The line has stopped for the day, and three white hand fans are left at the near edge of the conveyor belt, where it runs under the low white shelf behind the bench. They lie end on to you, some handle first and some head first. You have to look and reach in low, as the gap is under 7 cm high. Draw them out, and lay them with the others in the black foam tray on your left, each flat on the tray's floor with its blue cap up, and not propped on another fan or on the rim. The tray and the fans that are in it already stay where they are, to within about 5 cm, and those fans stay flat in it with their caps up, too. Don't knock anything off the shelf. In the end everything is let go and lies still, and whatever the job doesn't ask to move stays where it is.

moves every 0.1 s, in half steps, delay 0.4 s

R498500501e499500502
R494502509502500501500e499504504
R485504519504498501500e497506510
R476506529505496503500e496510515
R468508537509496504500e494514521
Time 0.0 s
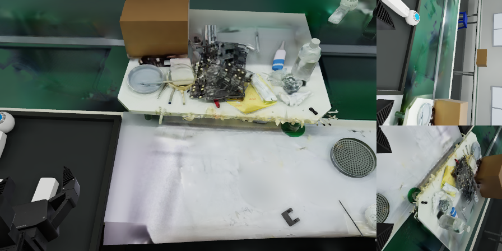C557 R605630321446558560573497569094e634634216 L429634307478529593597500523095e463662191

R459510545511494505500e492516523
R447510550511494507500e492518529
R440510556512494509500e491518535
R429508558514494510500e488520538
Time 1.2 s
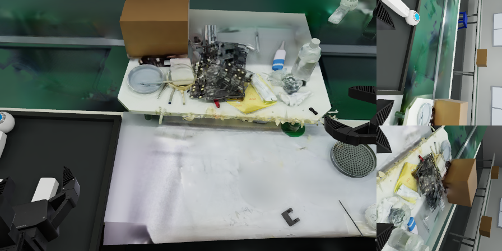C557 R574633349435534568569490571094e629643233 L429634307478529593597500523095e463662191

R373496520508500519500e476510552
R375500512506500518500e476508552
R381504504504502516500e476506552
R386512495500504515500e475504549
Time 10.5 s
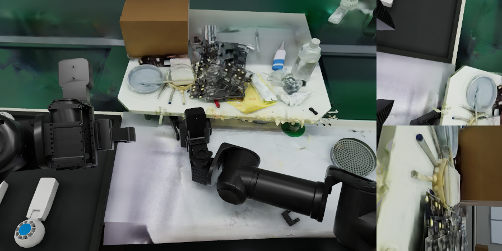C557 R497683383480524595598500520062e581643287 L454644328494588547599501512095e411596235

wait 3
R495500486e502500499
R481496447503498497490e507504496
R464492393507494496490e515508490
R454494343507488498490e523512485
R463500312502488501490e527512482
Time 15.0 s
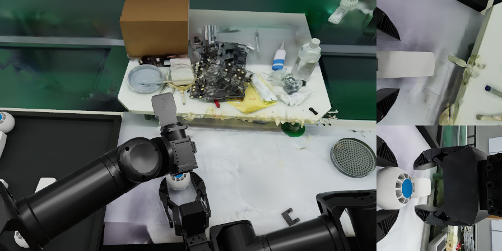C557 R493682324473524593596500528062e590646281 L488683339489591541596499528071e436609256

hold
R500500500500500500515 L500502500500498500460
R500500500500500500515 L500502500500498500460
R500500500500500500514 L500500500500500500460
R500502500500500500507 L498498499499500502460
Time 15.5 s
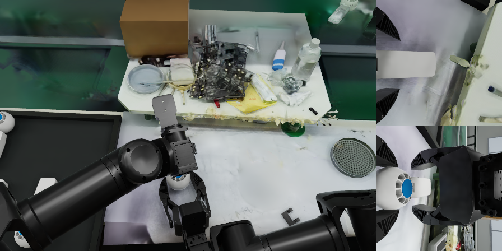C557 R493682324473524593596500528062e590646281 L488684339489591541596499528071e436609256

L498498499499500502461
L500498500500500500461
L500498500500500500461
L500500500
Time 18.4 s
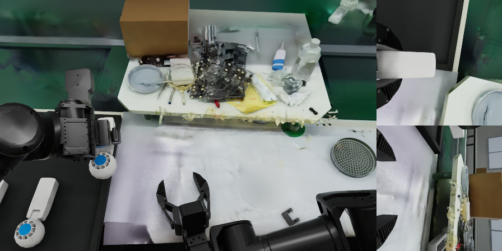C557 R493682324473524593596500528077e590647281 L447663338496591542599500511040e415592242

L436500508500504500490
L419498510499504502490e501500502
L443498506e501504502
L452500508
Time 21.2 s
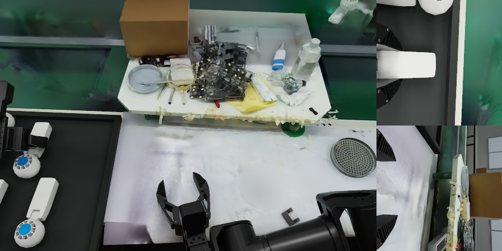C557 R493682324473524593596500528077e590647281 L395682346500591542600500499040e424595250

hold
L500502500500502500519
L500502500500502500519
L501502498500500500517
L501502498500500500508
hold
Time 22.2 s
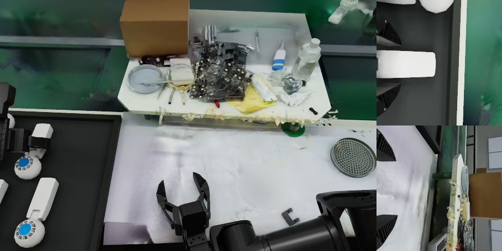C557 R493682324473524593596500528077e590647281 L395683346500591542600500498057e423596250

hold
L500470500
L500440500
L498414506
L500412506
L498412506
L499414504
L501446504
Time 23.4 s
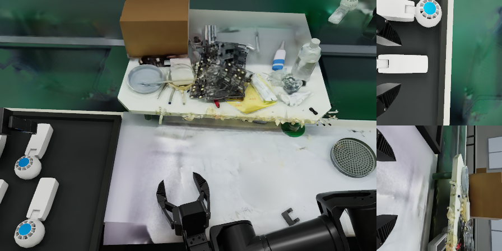C557 R493682324473524593596500528077e590647281 L395660345500591542600501498058e420584248

R501500502e501502498
R504500507498500501500e511506489
R512498516495502505500e523512477
R525498523494504509500e536516466
R537496532494504509500e547516456
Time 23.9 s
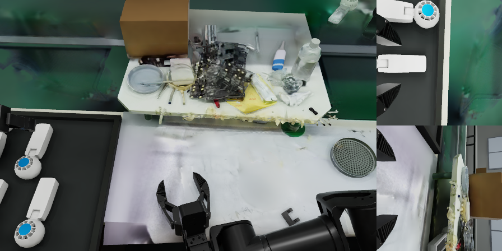C557 R493682324473524593596501528077e590647281 L395659345500591542600500498058e420583247

R553498543496504507500e557514449
R569496551498504506500e565510443
R585498555e568504439
R595494556502506501500e568498439
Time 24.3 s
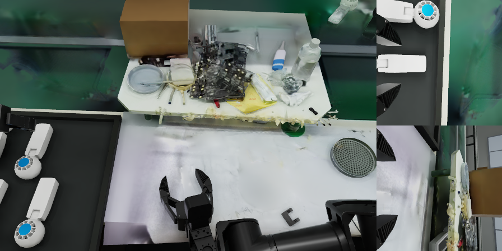C557 R495682327472526592596505528077e595649276 L395659346500591542600500498058e421583248

R602490554505506497500e565492443
R599492547506502493500e561486448
R593490539504500491500e557482455
R579490531504500491500e547482463
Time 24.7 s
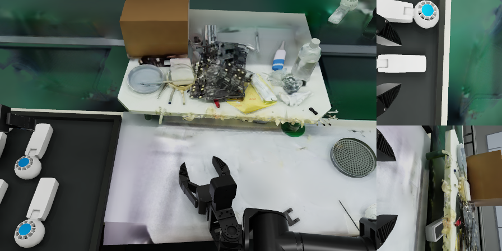C557 R508681337472526593596509527077e607650265 L395659346500591542600500498058e421583248

R560488522506500493500e534486472
R538494512503500495500e521490483
R517498505e510496492
R503496503
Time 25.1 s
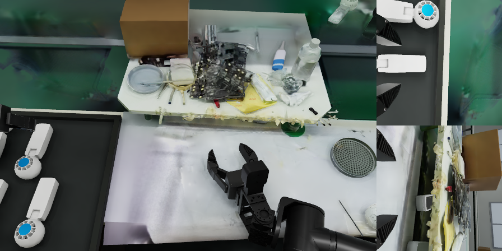C557 R526679346473524593596503527077e618648255 L395659346500591542600500498058e421583248

hold
hold
hold
R497500518e492504506
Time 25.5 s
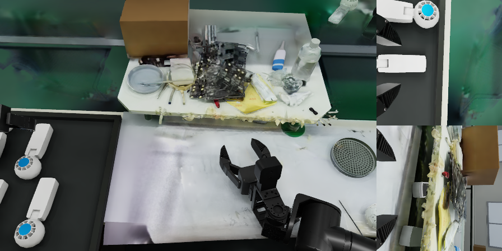C557 R533678348474523594596500527077e622647252 L395659346500591542600500498058e421583248

R491506564502502499500e464518517
R485512618505504497500e431532536
R479514650503506497500e408534552
R475514649498506499500e399524560
R472510623495504503500e409514555
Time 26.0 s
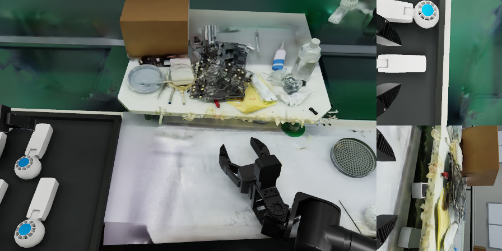C557 R532679351474523594596500527077e620648253 L395659346500591542600500498058e421583248

R480508577e438506538
R493504533e473502516
R500504508
hold
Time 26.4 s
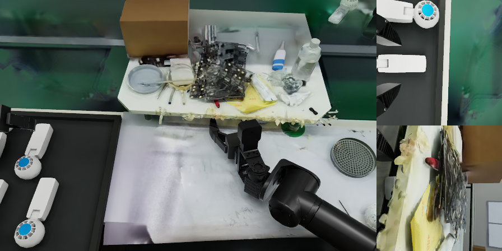C557 R526682377475523594597499526077e604653261 L395659346500591542600500498058e421583248

hold
hold
hold
hold
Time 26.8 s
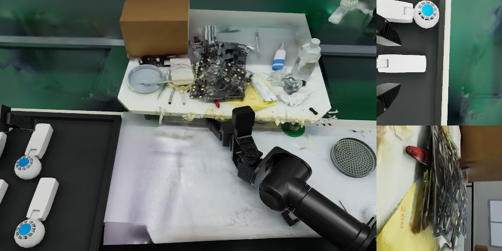C557 R524683384476523594597500525077e598654265 L395659346500591542600500498058e421583248

hold
R500500500498500499460
R500500500498500499460
R499496502500500500460
R502498501500500500460
R502498501500500500460
R500500500500500500460
R500498500500500500460
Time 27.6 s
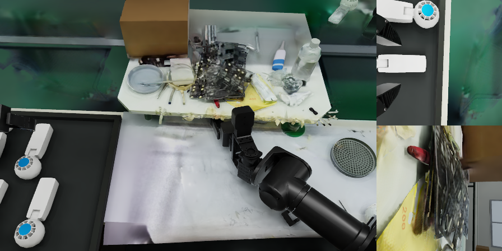C557 R524683384476524594597500525046e598654266 L395659346500591542600500498058e421583248

hold
hold
hold
hold
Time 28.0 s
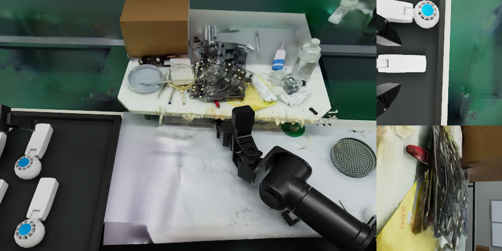C557 R524683384476524594597500525040e598654266 L395659346500591542600500498058e421583248

R492500492e500500500
R470500471e497502497
R437500440502498499490e491504494
R411498406e487506493
R396498377e484508490
R396496355e483510487
R403496342e483508485
R419498336498496501490e485508486
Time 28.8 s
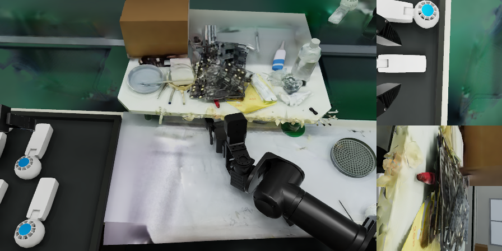C557 R518683376478524595597498523040e597654265 L395659346500591542600500498058e421583248

R436500342496494501490e489508487
R455496364495496503490e491506487
R472494395e492504492
R482494433498498501490e495502495
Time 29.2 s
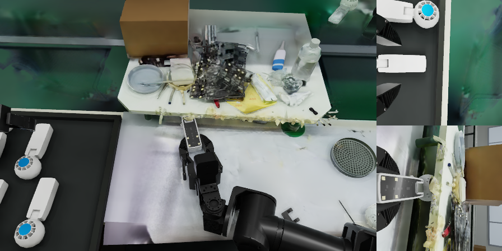C557 R501682348478524595597498523040e594656263 L395659346500591542600500498058e421583248

R491496473e498500499
R495496495
R496498499
hold
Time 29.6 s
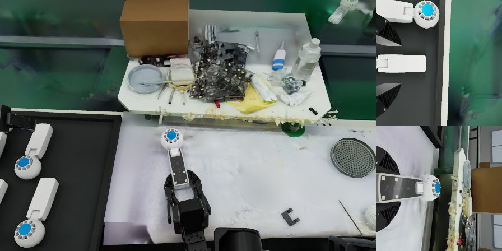C557 R494682324477526594597500524040e592657260 L395659346500591542600500498058e421583248

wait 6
L530502496500498500512
L558506491500496500512
L567506491501498498510
L567508491501498498500
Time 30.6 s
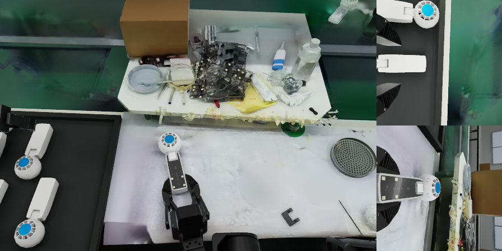C557 R493682322476527593597500524040e592657260 L395659346500591542600500498058e420583247

L569506489501496498500
L576508487499496498500
L546506491
L545506493500498500500e496528493
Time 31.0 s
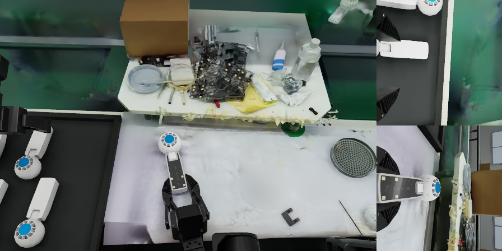C557 R493682322476527593597500524040e592657260 L405660344499591542600501501069e417584244

L556506490502494501500e494534490
L580510488
L546508491
L545504493500496500500
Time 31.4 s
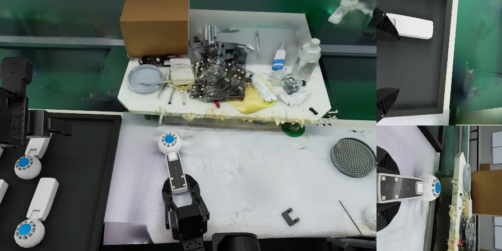C557 R493682322476527593597500524040e592657260 L417661343498591542600500504070e416588242

L556504492500492500500
L575510489
L548508492
L550506492500498500500
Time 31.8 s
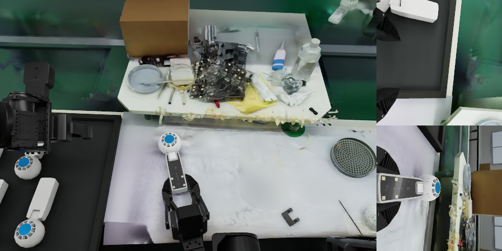C557 R493682322476527593597500524040e592657260 L428662341497591542600500507070e415593241

L560504493500494500500
L580508488500496500500e513536507
L550506492e509528504
L552506491501498498500
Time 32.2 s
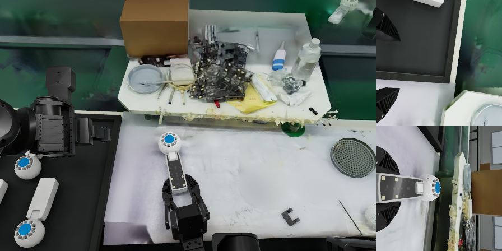C557 R493682322476527593597500524040e592657260 L439663339496591542600500510070e415596241

L558504491500494500500
L580508488
L552506493
L548508492500498500500
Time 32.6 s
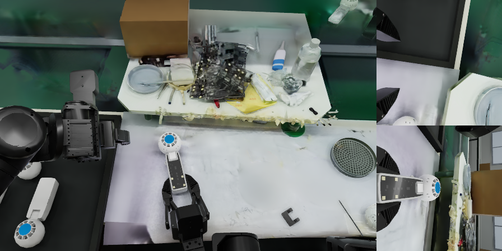C557 R493682322476527593597500524040e592657260 L450664338494591542599500513070e417601242

L556508490500494500500
L581510484501496498500
L550508490
L548512490498498499500
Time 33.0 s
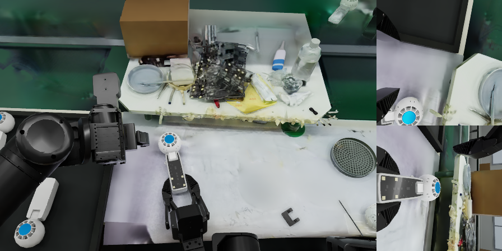C557 R493682322476527593597500524040e592657260 L461664336493591542599500516070e420604244

L556516490498494499500
L578522485
L549516488e515496514
L537528491500498500500e513496512
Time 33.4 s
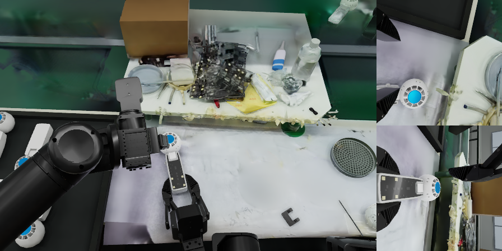C557 R493682322476527593597500524040e592657260 L473666335492591542598500519070e424607247

L532536496
L542546488499498502500
L534536490
L516532494e509500506
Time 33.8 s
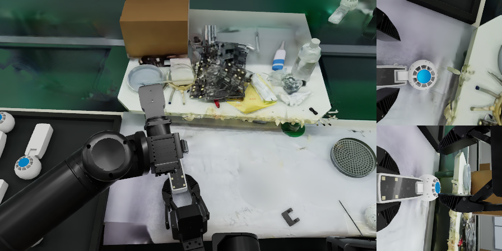C557 R493682322476527593597500524040e592657260 L484669333492591541598499521070e428610250

L501530498e501492504
L494526500
L498522501
L500518500
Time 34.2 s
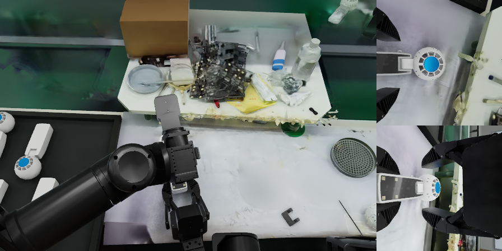C557 R493682322476527593597500524040e592657260 L491676332491591541597500522070e432612252

L501518498
L498518499e499492502
L500518500e501492504
L498512501
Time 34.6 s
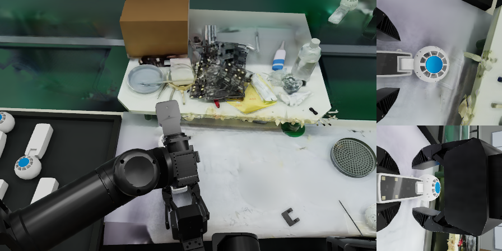C557 R493682322476527593597500524040e592657260 L491681332490591541597500523070e432611252

L498506499
hold
hold
hold
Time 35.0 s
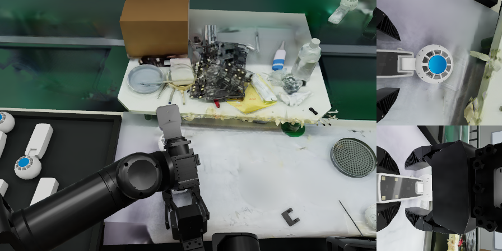C557 R493682322476527593597500524040e592657260 L491684332490591541597500523070e433611253

R500500500500500500519 L500502500500498500460
R500500500500500500519 L500502500500500500460
R500500500500500500517 L500500500500500500460
R500502500498500499508 L500500500500500500460
L500500500500500500461
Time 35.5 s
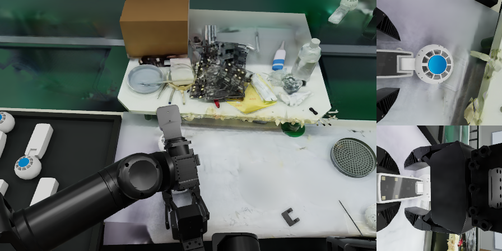C557 R493682322476527593597500524040e592657260 L491684332490591541597500523066e433611253

L500500500500500500461
L500500500500500500461
hold
hold
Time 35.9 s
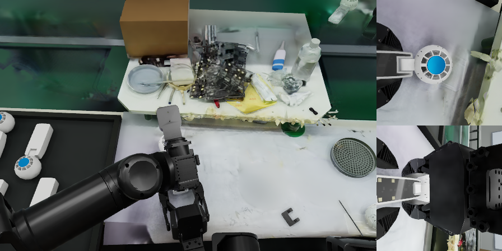C557 R493682322476527593597500524057e592657260 L491685332490591541597500523040e433611253

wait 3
L499462496
L500424492
L480396497
L459394498502504499490
L438428500502504501490
L431458504504506501490
L427480502502506501490e457462468
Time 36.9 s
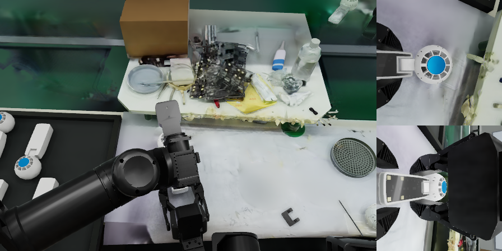C557 R493682322477527593597500524058e592657260 L490676330490591540597500523040e430608252

L452484502e472466480
L451490506502502501490
L443498504501506498490
L417496507502504501490
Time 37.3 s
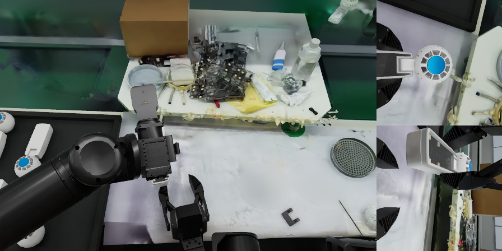C557 R493682322477527593597500524058e592657260 L478665329492591541598500519040e422601247

L445494506
L448496509499502502490
L441498513500506500490
L416496519502504501490
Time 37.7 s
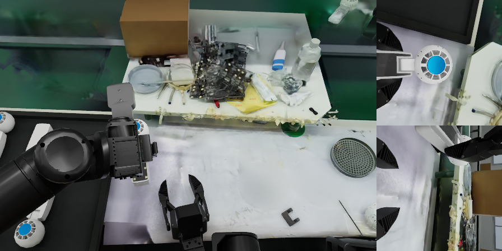C557 R493682322477527593597500524058e592657260 L468664329494591541599499516040e417596243

L445496512
L449496513499502502490
L441496520
L423494525502502501490e499500498
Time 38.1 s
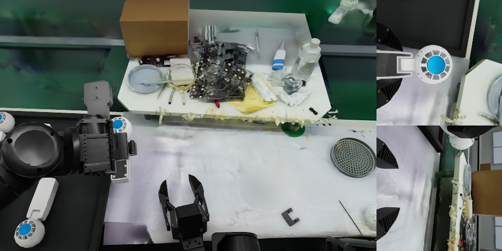C557 R493682322477527593597500524058e592657260 L456664331496591542599499512040e414594239

L450494518e499506498
L452504516501502498490
L444510523500506500490
L426510528501504502490
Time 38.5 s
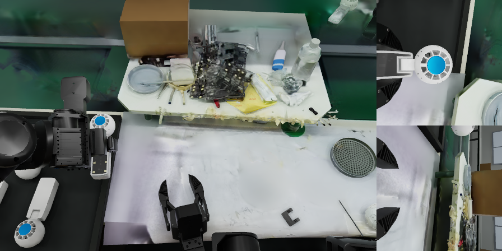C557 R493682322477527593597500524058e592657260 L445664334496591541600500509040e413592238

L456504519
L470524511
L479542511501502498490
L475550508
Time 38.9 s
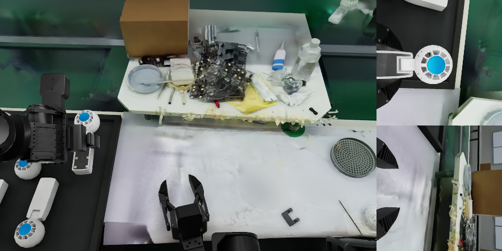C557 R493682322477527593597500524058e592657260 L433666338498591542600500506040e413592239

L480540507
L490522506
L495518503
L499518504
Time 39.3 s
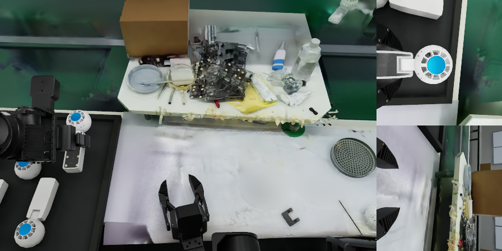C557 R493682322477527593597500524058e592657260 L426672340498591542600500505040e414593240

L501522502
L501518502
L501514502
L501514502
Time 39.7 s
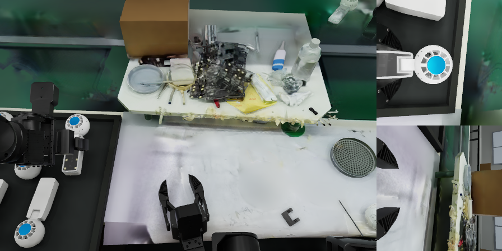C557 R493682322477527593597500524058e592657260 L424677341498591542600500505040e415595241

L501514502
L501514502
L501506502
hold
